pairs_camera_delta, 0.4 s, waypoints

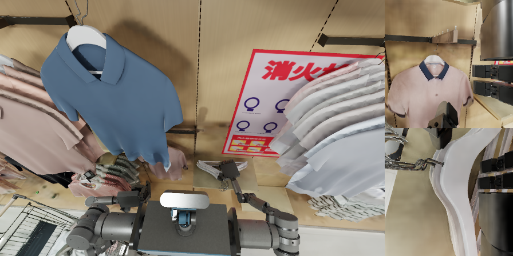R 262 400 1372, -1 63 78, -54 65 -53, 72, tips -106 -35 153, -142 -111 152, -119 -131 153, -52 -80 42, -35 -101 41. L -349 404 1078, -1 -50 87, 80 -52 -29, 56, tips -107 51 145, -125 107 147, -103 127 148, -47 84 39, -29 104 39. Camera 1387, 0 -66 -75

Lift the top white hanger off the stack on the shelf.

R: rotation rx=-0.6 ry=+0.3 rz=-0.4 grip=-51 thumb thumb_x=-1 thumb_y=-11 thumb_z=-6 index index_x=+19 index_y=+20 index_z=-12 middle middle_x=+23 middle_y=+25 middle_z=-15 ring ring_x=+0 ring_y=+0 ring_z=-1 little little_x=+0 little_y=+0 little_z=+0 | L: position x=+0 y=+0 z=+0 rotation rx=+0.0 ry=+0.0 rz=+0.4 grip=-2 ring ring_x=+0 ring_y=+0 ring_z=+0 little little_x=+0 little_y=+0 little_z=+0
